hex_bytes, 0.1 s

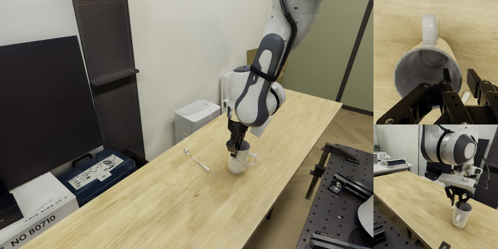R 190 591 765, 4 100 6, -53 7 -84, 26. Camera 707, 0 52 85, 100 0 0

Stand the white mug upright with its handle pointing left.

8037FE7FB800800800BB6
